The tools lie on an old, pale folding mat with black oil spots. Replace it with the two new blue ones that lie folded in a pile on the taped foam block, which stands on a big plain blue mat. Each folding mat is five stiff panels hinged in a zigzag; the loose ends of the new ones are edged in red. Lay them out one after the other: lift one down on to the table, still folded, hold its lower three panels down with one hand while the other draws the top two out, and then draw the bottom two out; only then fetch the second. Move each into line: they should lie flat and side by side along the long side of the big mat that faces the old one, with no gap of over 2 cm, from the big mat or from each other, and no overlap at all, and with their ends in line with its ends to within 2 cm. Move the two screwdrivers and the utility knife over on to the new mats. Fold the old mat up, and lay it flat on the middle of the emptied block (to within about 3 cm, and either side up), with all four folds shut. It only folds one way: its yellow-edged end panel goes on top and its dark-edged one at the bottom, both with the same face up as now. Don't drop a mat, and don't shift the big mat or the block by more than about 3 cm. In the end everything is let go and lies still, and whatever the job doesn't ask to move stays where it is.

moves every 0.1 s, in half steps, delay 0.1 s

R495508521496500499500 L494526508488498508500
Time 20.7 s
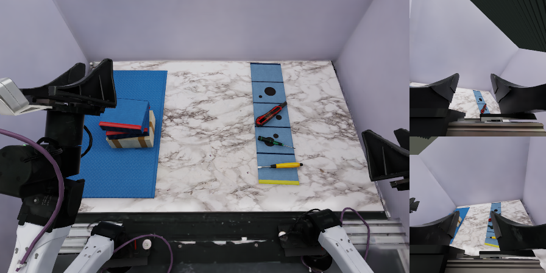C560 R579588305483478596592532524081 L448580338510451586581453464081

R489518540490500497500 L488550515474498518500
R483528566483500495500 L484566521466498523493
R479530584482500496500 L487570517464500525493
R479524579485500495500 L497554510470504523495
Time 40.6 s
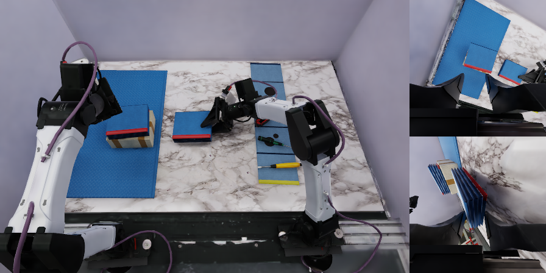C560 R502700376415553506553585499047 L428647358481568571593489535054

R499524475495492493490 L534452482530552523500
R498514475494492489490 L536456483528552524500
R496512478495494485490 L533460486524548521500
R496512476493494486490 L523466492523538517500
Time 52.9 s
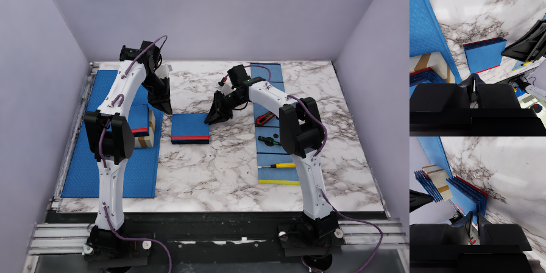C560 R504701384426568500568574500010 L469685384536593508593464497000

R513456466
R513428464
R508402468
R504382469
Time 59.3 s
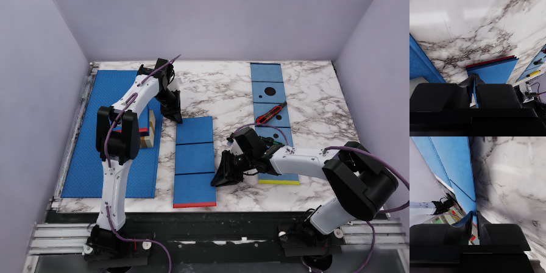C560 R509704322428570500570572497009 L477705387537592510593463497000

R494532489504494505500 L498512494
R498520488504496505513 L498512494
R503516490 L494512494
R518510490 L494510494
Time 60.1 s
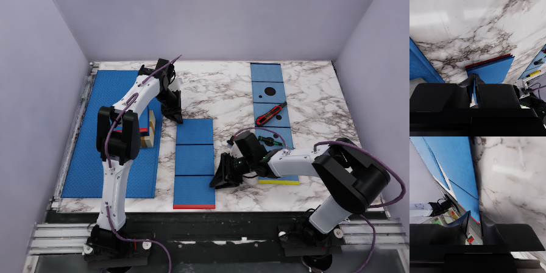C560 R509707322427568502568573498022 L478705387537592510593464497000

R534502477497494499500 L494510494
R536506475495492498500 L494510494
R537508474494492496500 L495510493
R536508475494494496500 L494510494
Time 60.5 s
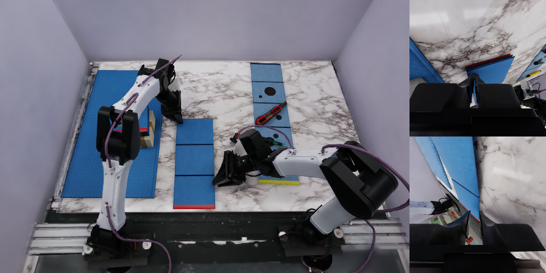C560 R512705323426567504567574500022 L478705387537592510593464497000

R530510472494494496500 L495510493
R524512472493494498500 L494510494
R520514474493494498500 L494510494
R518516474493494498500 L495510493
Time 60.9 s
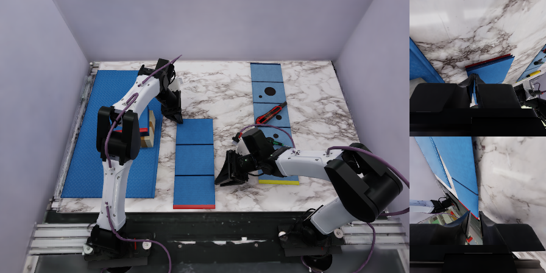C560 R513704323426567504567574501022 L478705387537592510593464497000

R518516474493494498500 L495510493
R518516474492496496500 L494510494
R515514478493496498500 L494510494
R510506486 L495510493
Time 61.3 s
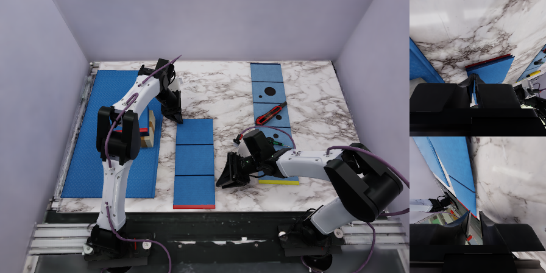C560 R515706321427568501568573500022 L478705387537592510593464497000

R502500495 L494510494
L494510494
L495510493
L494510494
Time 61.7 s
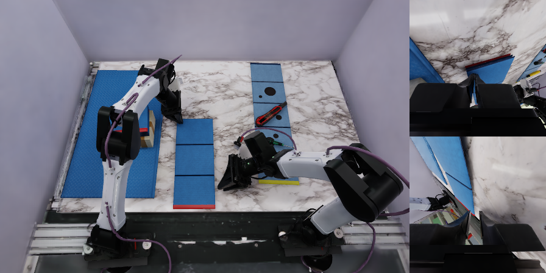C560 R516706320427568499568573500022 L478705387537592510593464497000

L494510494
R499462509 L488474491
R499424515 L481436490
R498412541 L474408488498502501500
R493414568503502501500 L469380492504504499500
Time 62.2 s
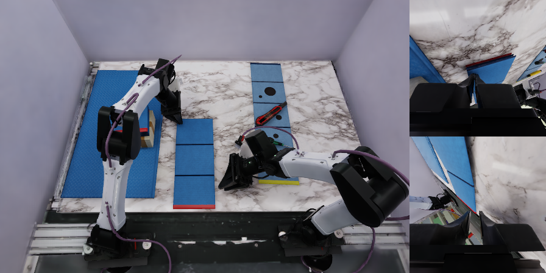C560 R516701320427568499568573500022 L477704385535593508594465498000

R498454554 L473384501511504496500
R504492554493500492500 L474390505517508494500
R504518558488500491500 L472396504521510493500
R500520577491500493500 L469390507526512491500
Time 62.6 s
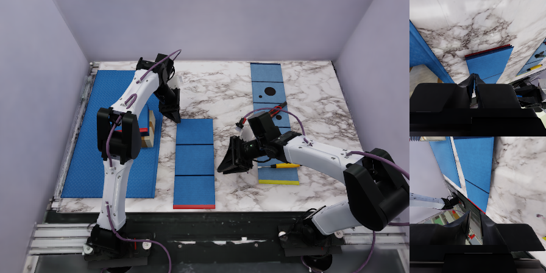C560 R515691330425566503567575501022 L476698383534594503594466495000

R498516590 L467384514534516488500
R497512592 L469380513540520486500
R495514593499498498500 L470384511543524483500
R496514565 L479398514539518484500
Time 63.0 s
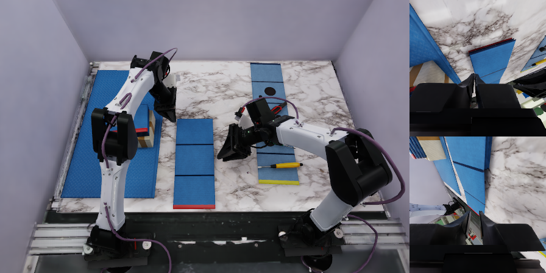C560 R515693344427568503568573498022 L472695382534594505593467486000

R495516563 L481404519540520481500
R496516567496500499500 L483406523543522483500
R494518589 L480406520545526482500
R497518569 L482404521541520483500
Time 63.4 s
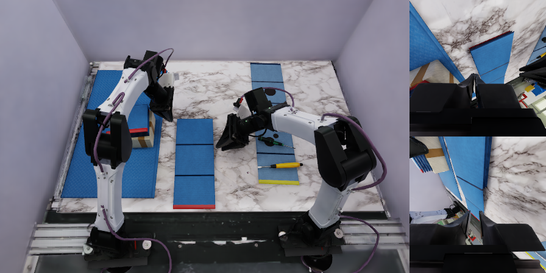C560 R515695357427568504568573498022 L469692381538592508590465473000

R498520566 L481400524545520482500
R496520565495498498500 L480398522546522481500
R493520583 L478402516546526481500
R494532591497502497500 L475396519552530479500
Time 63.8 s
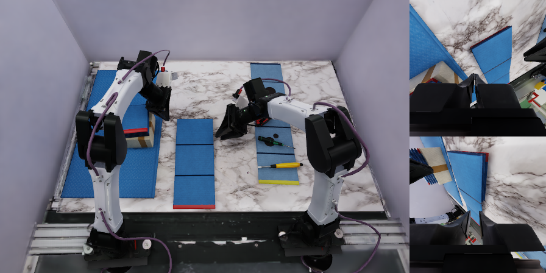C560 R514696369427568505568573499022 L466690380543590512585465461000

R496542584495502498500 L474392522556532478500
R496540561492500496500 L478398521550528480500
R493548539493500498500 L477396519554532479500
R490552519493500498500 L477394519557536480500
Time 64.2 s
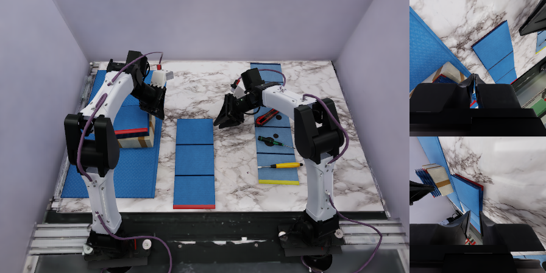C560 R514699380427568506568573498022 L463687381548586517578466448000

R490542508493500498500 L473394514558540479500
R491532510 L469388515562542478500
R489520512 L469386513564544477500
R489512512 L472388510564546477500
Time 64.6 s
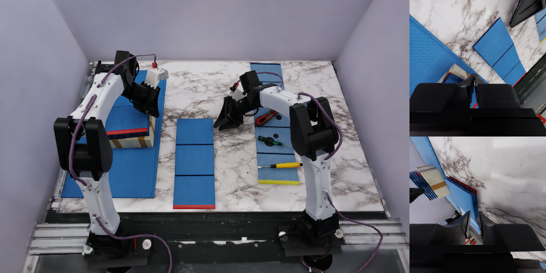C560 R514704380428570504569572495022 L458683381557580520567470432000

R489510512 L482398509555536481500
R491514510 L487400507553534481500
R492512507 L488404502547532483500
R492510503 L487402500547530483500
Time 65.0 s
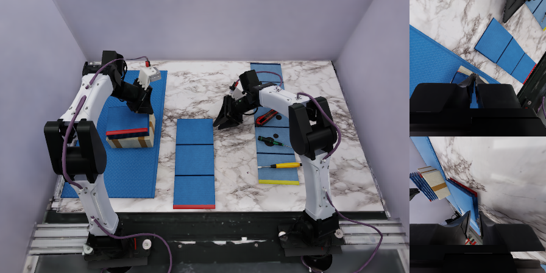C560 R513705381428569504569572496022 L455680382565573522553479418000

R494504502 L487406498540522486500
R497498503 L489404498537520485500
R497496503 L492404494537520485500
R498496501 L490400495539520484500
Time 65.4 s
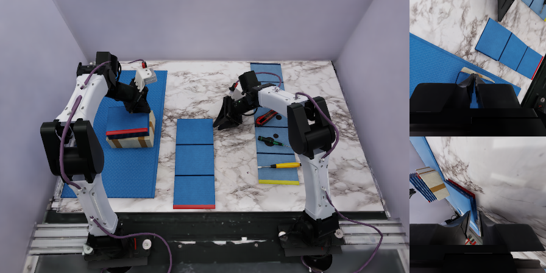C560 R513706382428570504569572495022 L453679382569569522543485411000

R498498501 L486398496539520484500
L489400498537516485500
L493402498533512486500
L499404503529508487500
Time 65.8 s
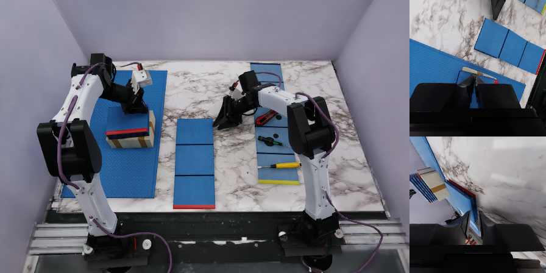C560 R513706382428569504569572495022 L451678381573566521536489407000

L501404502526506489500
L501406504526502489500
L499406504524502489500
L499416503522500490500
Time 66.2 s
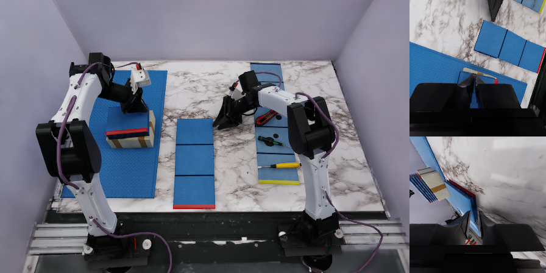C560 R513706382428569504569572495022 L451675381574564521533492406000

L501432502518500491500
L503462497509500495500
L506492498
L503512501
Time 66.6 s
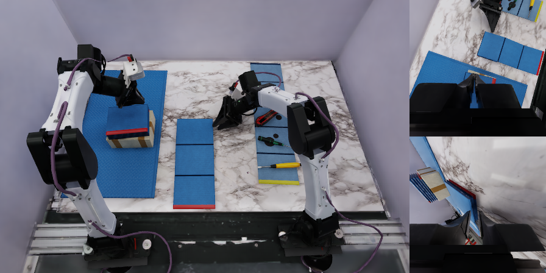C560 R513706382428569504569572495022 L450664382577558527533501406000

L501518502
L501518502
L499518503
L499518503
L497516503
L497516503
L498512501
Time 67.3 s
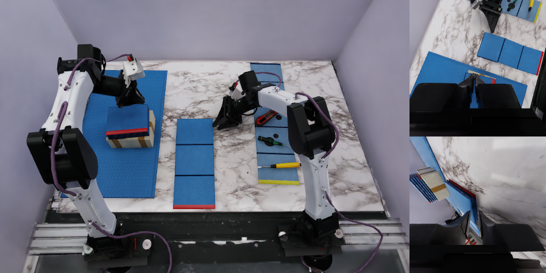C560 R513706382428569504569572495022 L450664382577558527533500406000

L498506501
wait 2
R488498491500496500500
R480498486502494499500
R480496486503494501500
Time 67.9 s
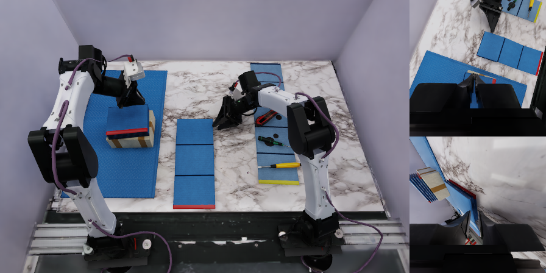C560 R512706381428569504569572496022 L450666382577558526533499406000

R479496484500494500500
R485498486500494500500
R485498488
R491498493
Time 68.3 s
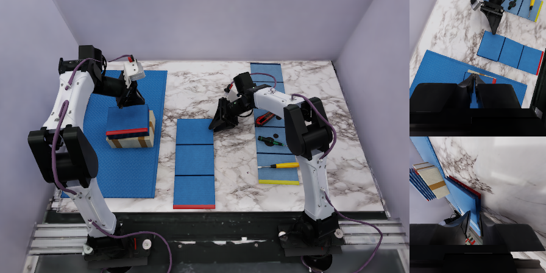C560 R509706379428569501569572498022 L450666382576559526533499406000

R490498491500496500500
R490498491
R488498489500496500500
R487498488
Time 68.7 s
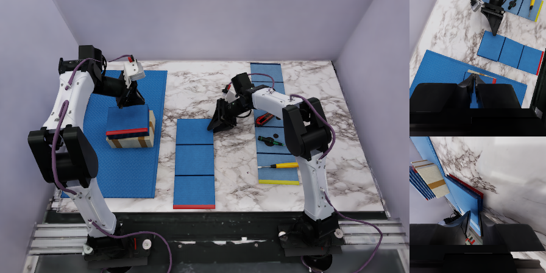C560 R507706378428569500569572499022 L450666382576559526533499406000

R487498488
R488498489
R492500490
R493500492
R495500493
